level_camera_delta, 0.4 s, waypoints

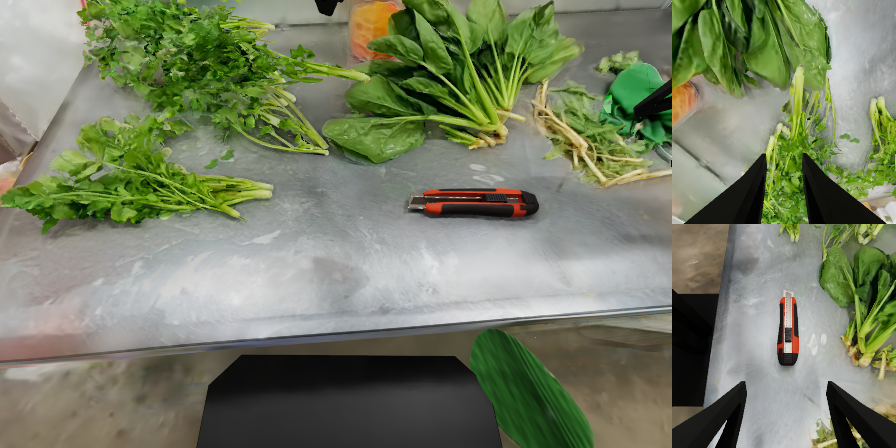R 295 188 205, -75 67 0, 1 0 100, 62. L -5 151 368, -7 100 7, -40 3 -92, 27. Base. Camera 318, 0 86 50, 100 0 0

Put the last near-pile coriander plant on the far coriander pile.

R500500500500500500501 L506536486494504492499 B500500500
